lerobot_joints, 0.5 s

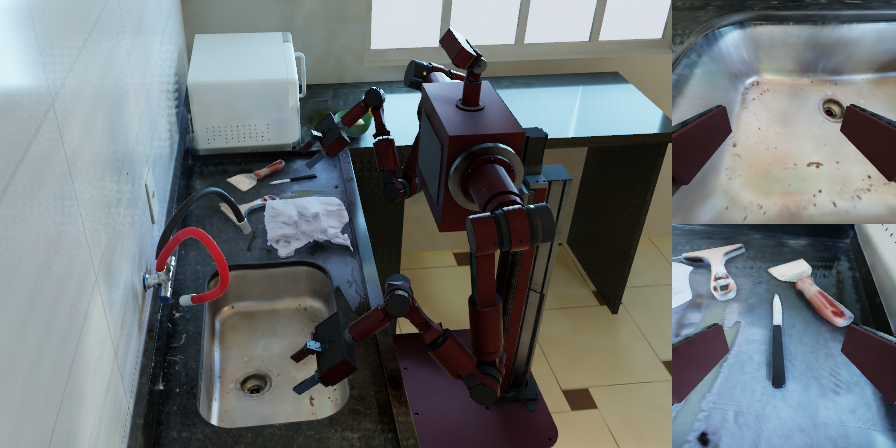R joints 109 -88 -41 -139 32 119 -35, 378 -456 236, 75 8 -65, 13 -99 3, 92. L joints -82 -85 114 -145 18 88 -17, 463 424 166, 77 0 -64, -1 -100 -2, 92. Camera 502 1559 1351, -9 -82 -56, -99 11 0
{"right_j1.pos": 108.9, "right_j2.pos": -87.9, "right_j3.pos": -41.0, "right_j4.pos": -139.0, "right_j5.pos": 31.6, "right_j6.pos": 119.1, "right_j7.pos": -35.2, "right_grip.pos": 100, "left_j1.pos": -82.1, "left_j2.pos": -85.2, "left_j3.pos": 113.7, "left_j4.pos": -144.7, "left_j5.pos": 17.7, "left_j6.pos": 88.5, "left_j7.pos": -16.7, "left_grip.pos": 100}

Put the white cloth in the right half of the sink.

{"right_j1.pos": 110.6, "right_j2.pos": -91.7, "right_j3.pos": -35.0, "right_j4.pos": -138.6, "right_j5.pos": 32.0, "right_j6.pos": 123.0, "right_j7.pos": -42.9, "right_grip.pos": 100, "left_j1.pos": -82.1, "left_j2.pos": -85.2, "left_j3.pos": 113.7, "left_j4.pos": -144.7, "left_j5.pos": 17.7, "left_j6.pos": 88.5, "left_j7.pos": -16.7, "left_grip.pos": 100}
